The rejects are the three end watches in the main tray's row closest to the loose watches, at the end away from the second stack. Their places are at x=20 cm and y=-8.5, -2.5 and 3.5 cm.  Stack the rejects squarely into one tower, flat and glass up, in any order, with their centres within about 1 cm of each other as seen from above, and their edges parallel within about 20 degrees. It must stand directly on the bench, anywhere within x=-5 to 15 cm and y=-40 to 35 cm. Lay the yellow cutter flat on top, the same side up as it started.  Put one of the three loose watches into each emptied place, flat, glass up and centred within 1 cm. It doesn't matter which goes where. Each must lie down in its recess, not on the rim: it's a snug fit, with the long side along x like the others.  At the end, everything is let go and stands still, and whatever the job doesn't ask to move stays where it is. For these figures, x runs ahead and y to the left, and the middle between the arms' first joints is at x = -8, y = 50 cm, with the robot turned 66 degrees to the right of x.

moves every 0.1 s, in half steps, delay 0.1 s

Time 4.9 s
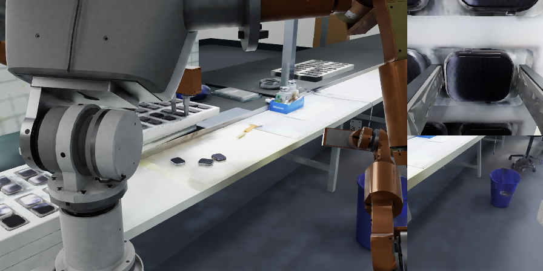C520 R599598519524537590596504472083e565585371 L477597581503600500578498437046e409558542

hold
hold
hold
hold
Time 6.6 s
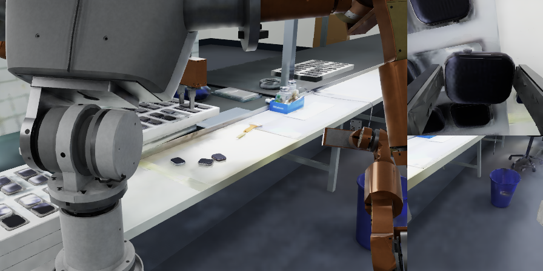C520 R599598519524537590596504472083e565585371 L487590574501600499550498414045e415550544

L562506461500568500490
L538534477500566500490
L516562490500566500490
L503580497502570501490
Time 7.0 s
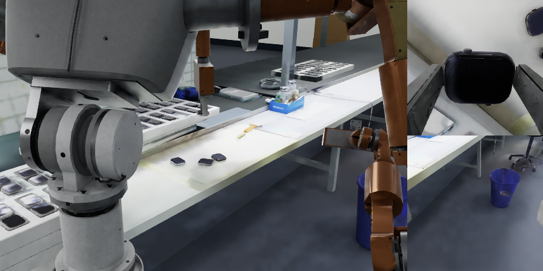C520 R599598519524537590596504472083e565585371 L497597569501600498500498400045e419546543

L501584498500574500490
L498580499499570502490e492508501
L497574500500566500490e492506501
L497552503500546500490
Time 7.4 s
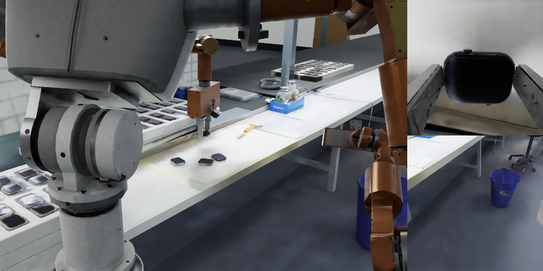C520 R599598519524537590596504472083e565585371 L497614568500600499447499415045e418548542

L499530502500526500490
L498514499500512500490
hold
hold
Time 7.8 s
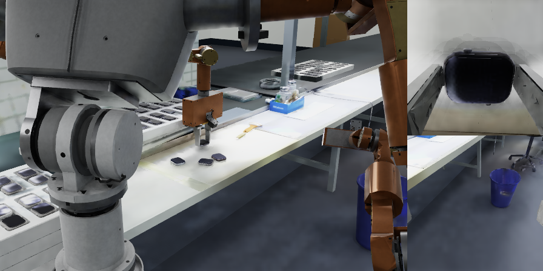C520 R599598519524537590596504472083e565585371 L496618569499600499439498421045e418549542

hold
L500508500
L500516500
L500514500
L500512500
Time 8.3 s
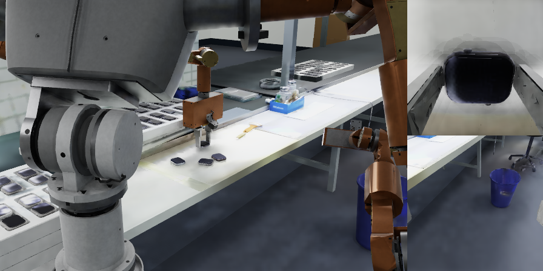C520 R599598519524537590596504472083e565585371 L496620569500600499439499421045e418550541

L500506500500500500514
L500502500502500501510
Le496490510
Le495490512
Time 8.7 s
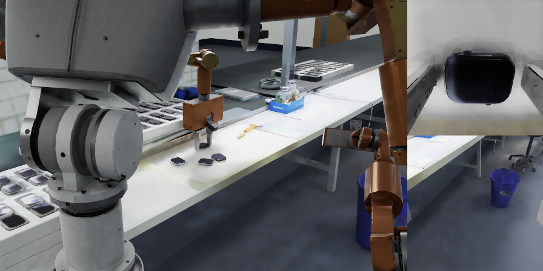C520 R599598519524537590596504472083e565585371 L497622568499600498438498422055e418550541

hold
hold
hold
hold
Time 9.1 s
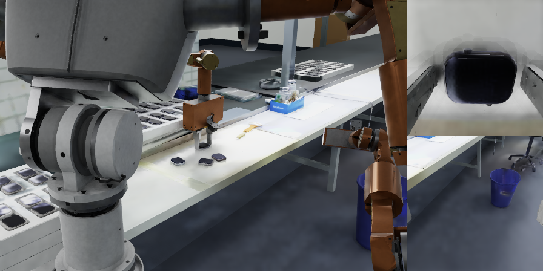C520 R599598519524537590596504472083e565585371 L496621569499600499438499421055e418548542

L500480500500504500500
L500460500
L490438484501508498500
L479424466501512498500
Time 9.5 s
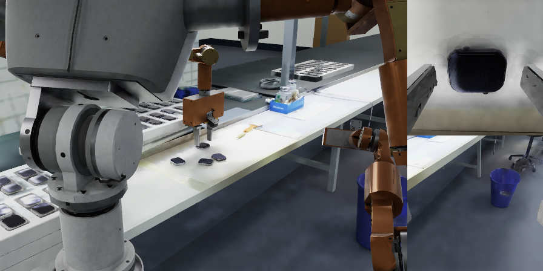C520 R599598519524537590596504472083e565585371 L496613567499600500435499424055e415549544

L460452433501514498500
L445482405500516500500
L437500395500516500500
L439504394500514500500
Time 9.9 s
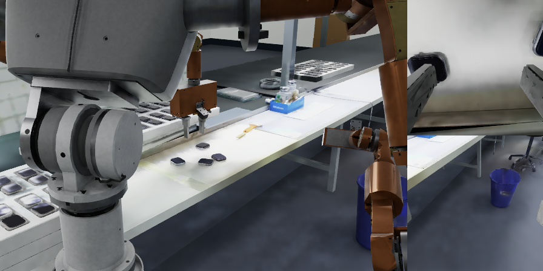C520 R599598519524537590596504472083e565585371 L486605549501600501427501432055e406555545

L452524418500510500500
L468542443500508500500
L482542471
L494538492
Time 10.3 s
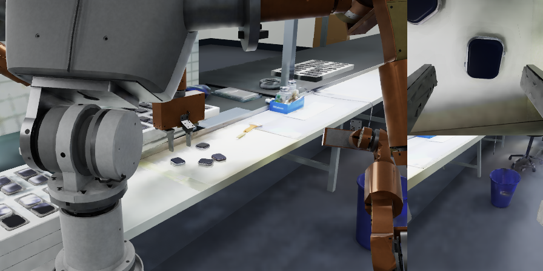C520 R599598519524537590596504472083e565585371 L478612535500600501423500436055e399564542

L498522499
L498506499
hold
hold
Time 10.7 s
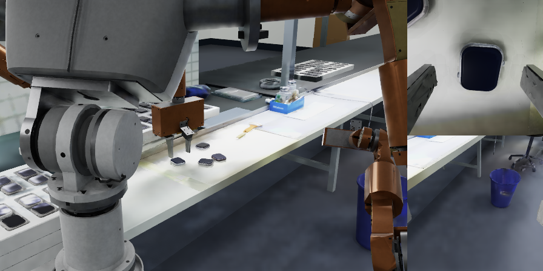C520 R599598519524537590596504472083e565585371 L479614536501600501423501436055e397565541

L495518503500510500500
L488536508500518500500
L490534505500510500500
L497526500
L498514499499502502473
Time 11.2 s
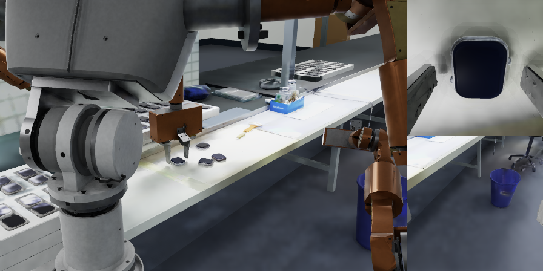C520 R599598519524537590596504472083e565585371 L477621537501600501419501442046e395566541

L498502499499502502473
L500500500500500500491
L500500500500500500492
L500500500500500500492
L501480498500498500490
L498460499500496500490
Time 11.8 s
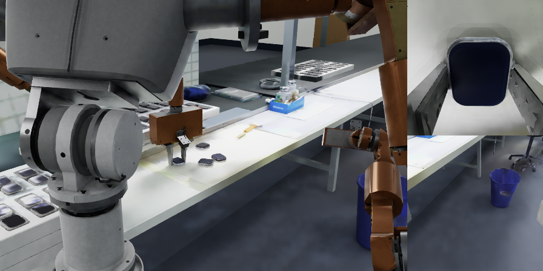C520 R599598519524537590596504472083e565585371 L476619537500600501419500441036e396565542

L500422500500490500490
L500390503500486500490
L505386528501486498490
L505392549501486498490
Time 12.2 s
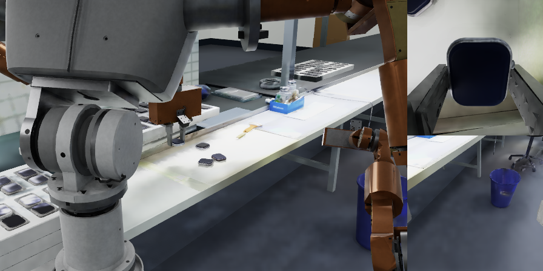C520 R599598519524537590596504472083e565585371 L477597540500600500425500434036e399558547

L507426583500486500490
L507460614500484500490e504458532
L506480624501484498490e499464528
L506492624501484498490
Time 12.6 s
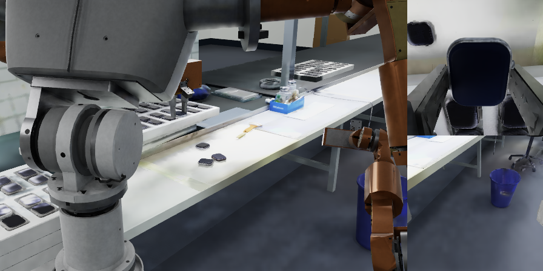C520 R599598519524537590596504472083e565585371 L478589560500600500432500427036e401550552

L503498606500486500490
L503498585500490500490
L503510548
L501522517
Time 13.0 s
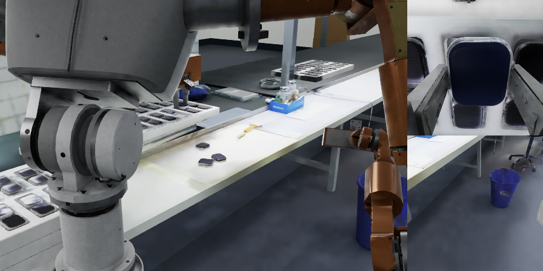C520 R599598519524537590596504472083e565585371 L478589579501600501438501421036e402544556

L499516504
L500506500
hold
hold
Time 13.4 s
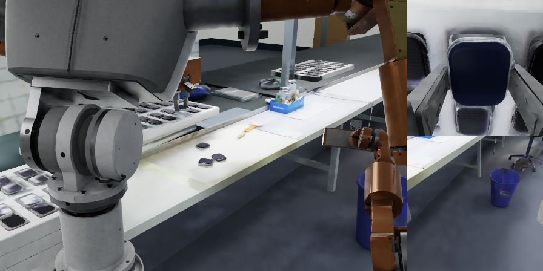C520 R599598519524537590596504472083e565585371 L478592579500600500438500421036e401545556

hold
L499510504
L498522506
L497524503
L500520500
L500510500500500500514
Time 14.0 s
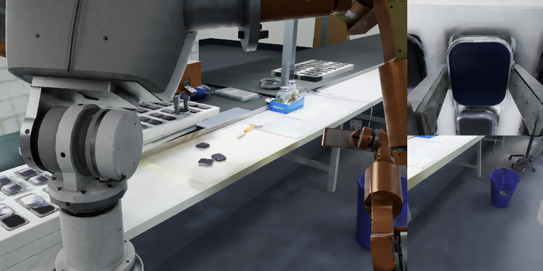C520 R599598519524537590596504472083e565585371 L478596580501600500438501421036e401546555

L500502500500500500510
hold
hold
hold
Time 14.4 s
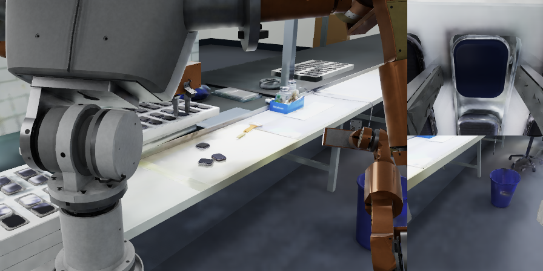C520 R599598519524537590596504472083e565585371 L479596580501600501438501421046e401546555

hold
L502484501
L503468503
L508474509500472500507
L512488513500444500507
L517496514498426499500
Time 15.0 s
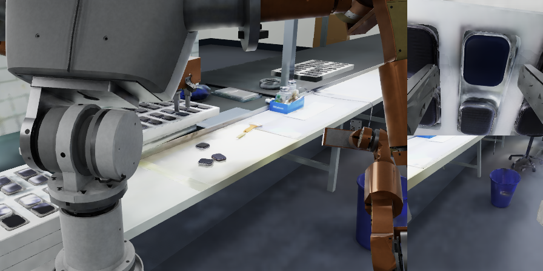C520 R599598519524537590596504472083e565585371 L480592582501600501456501410053e404544555

L520498517498414499500
L521500518499414502500
L521498518499414502500
L520498517498412499500
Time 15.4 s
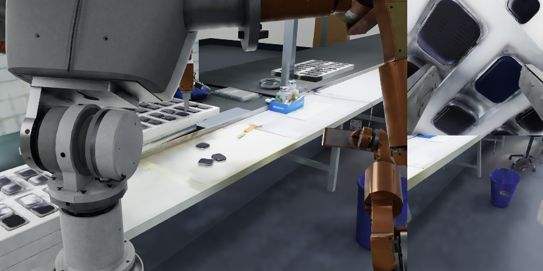C520 R599598519524537590596504472083e565585371 L484592586500600499530499405053e410542552

L520500517498414499500
L518502516500422500500
L517502514500430500500
L512518510498460499500
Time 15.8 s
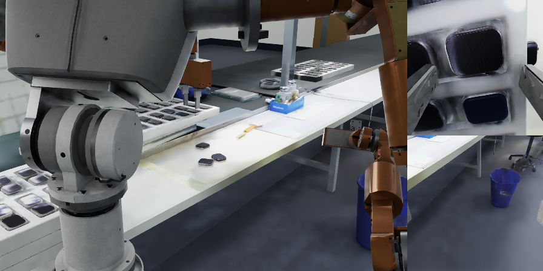C520 R599598519524537590596504472083e565585371 L487592589501600499574499433053e415541550

L509530505500486500500
L504526501
L500520500
L500510500
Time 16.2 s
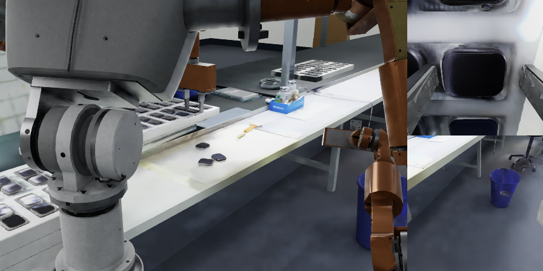C520 R599598519524537590596504472083e565585371 L489597590502600499578498438053e416541549

hold
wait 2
L492500506500500500493
L484498512500500500493
L480500514
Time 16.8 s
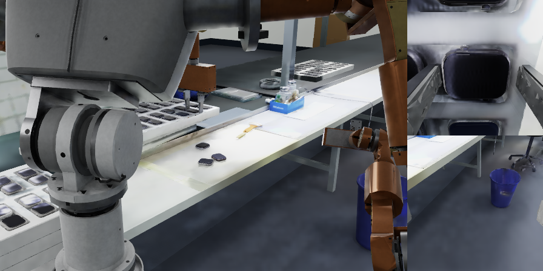C520 R599598519524537590596504472083e565585371 L488597592502600500578498438047e415541549

L478502516
L487504509
L495504503
L500504500
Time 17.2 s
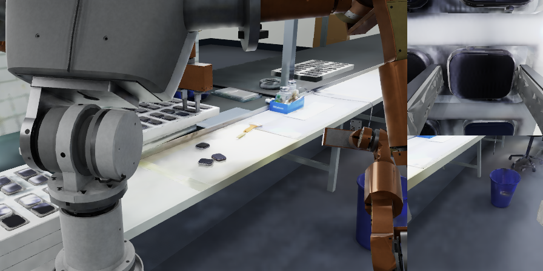C520 R599598519524537590596504472083e565585371 L486597593503600499578497438046e414542551

L501506498e495494506
L501506498e495494506
L501506498
L504504495
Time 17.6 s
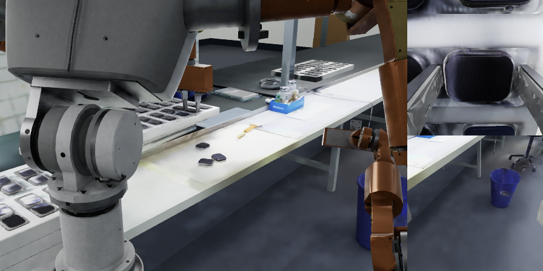C520 R599598519524537590596504472083e565585371 L486598592502600499578498437046e413541551

L504502495
hold
hold
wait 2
L500500500500500500489
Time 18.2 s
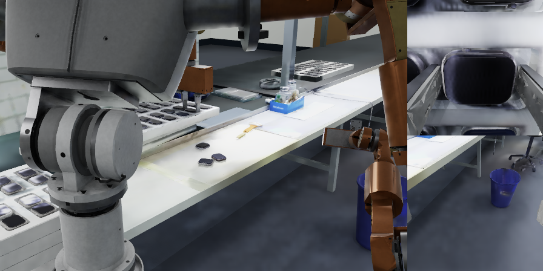C520 R599598519524537590596504472083e565585371 L486598592502600500578498438046e414541551

L500500500500500500489
L500500500500500500491
L500500500500500500491
L500500500500500500491
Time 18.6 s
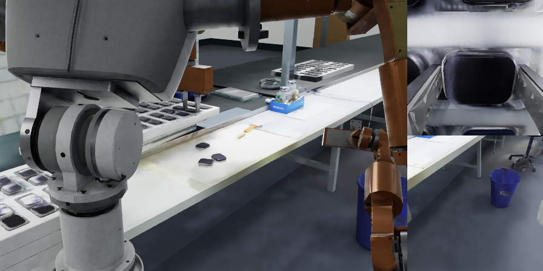C520 R599598519524537590596504472083e565585371 L486598592502600500578498438045e414541551

L500482500
L500464500
L506456487500510500490
L512454474500520500490
L523474446500550500490
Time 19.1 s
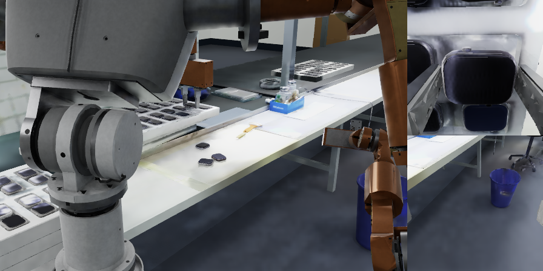C520 R599598519524537590596504472083e565585371 L488590588501600500569499428045e415539551

L536494422498576499490
L537502418498580499490
L534502421500576500490
L523526446500568500490
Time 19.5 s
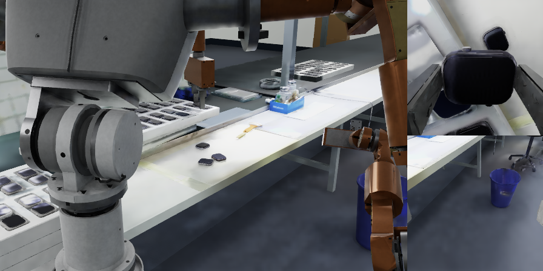C520 R599598519524537590596504472083e565585371 L495589573501600499524499403045e417541548

L513550469500562500490
L503572487500566500490
L501584496500574500490e489514498
L498582499500570500490e491512498
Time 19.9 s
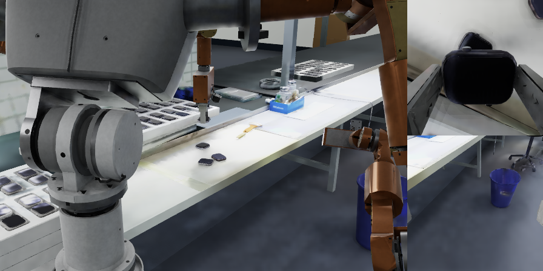C520 R599598519524537590596504472083e565585371 L497604568500600499471499404045e417544546

L496574502500564500490
L498552499500544500490
L500532497500526500490
L500514500500514500490
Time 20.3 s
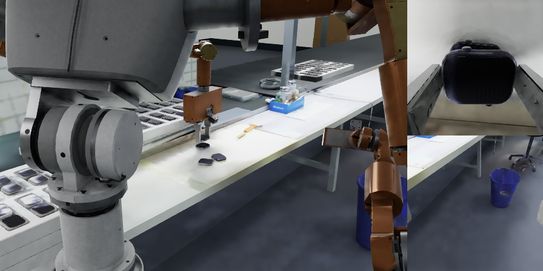C520 R599598519524537590596504472083e565585371 L496615569500600499440499420045e416546545

hold
hold
hold
L500508500
L500516500
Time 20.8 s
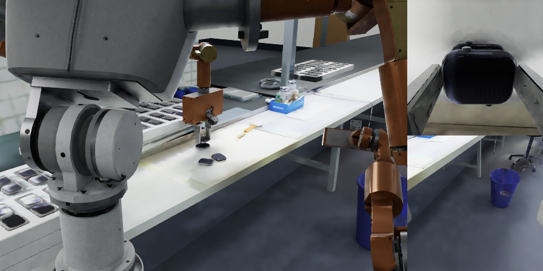C520 R599598519524537590596504472083e565585371 L496616569500600499438499421045e416547545

L500516500
L500512500
L500506500500500500514
L500502500500500500510
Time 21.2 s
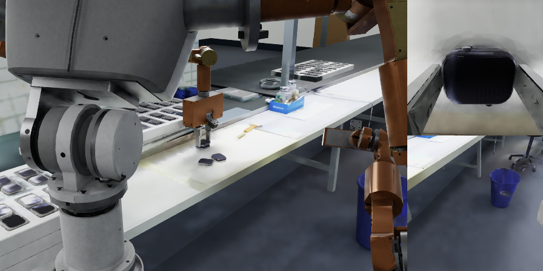C520 R599598519524537590596504472083e565585371 L496619569500600499438499421053e417547544

Le499490507
Le498490509
hold
hold
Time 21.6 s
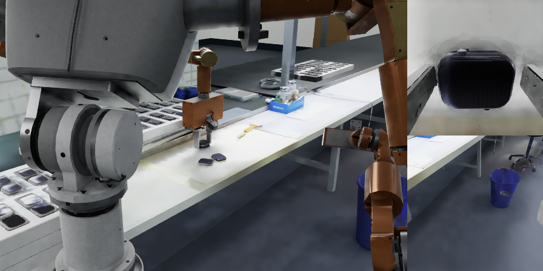C520 R599598519524537590596504472083e565585371 L496619569499600499438499422055e416546545

hold
hold
L500478497
L501456496
L503458463500492500500
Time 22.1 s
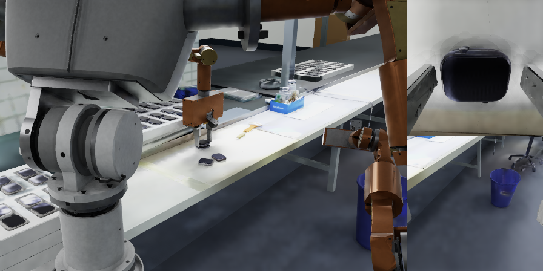C520 R599598519524537590596504472083e565585371 L496615568499600499438499422055e416547545

L506466429500482500500
L510484397501474498500
L511498374503468500500
L509506386500472500500
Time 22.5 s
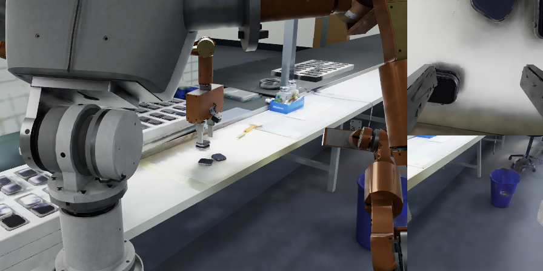C520 R599598519524537590596504472083e565585371 L498610548500600500456500410055e416550543

L509508407501478498500
L505520446500488500500e502510489
L499532480e496500505
L498518496
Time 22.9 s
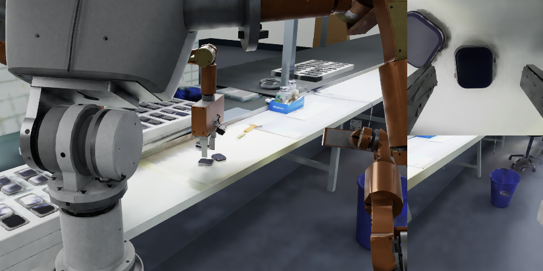C520 R599598519524537590596504472083e565585371 L500614534500600500465500406055e417555538

L498506499
hold
hold
L493518505500496500493
L486534507500492500493
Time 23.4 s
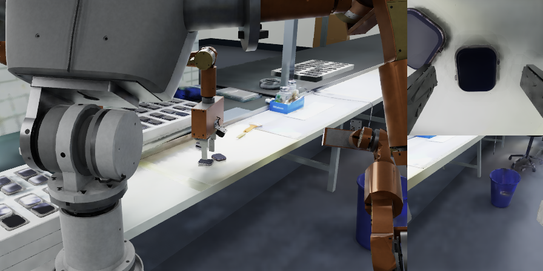C520 R599598519524537590596504472083e565585371 L500616535501600500466500406050e416555538

L489534504
L497528500
L500514500500500500479e498494506
L500502500500500500479e499492510
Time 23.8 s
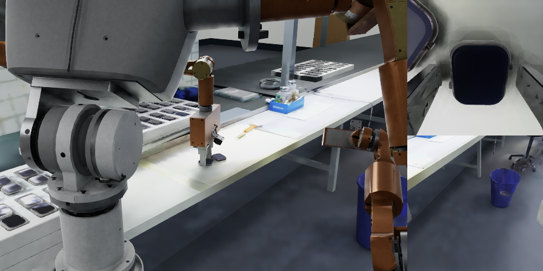C520 R599598519524537590596504472083e565585371 L498622535500600500469500405037e414557537

L499500502500500500491
L500500500500500500491
L500500500500500500491
L498484499500502500490
L498464499500506500490
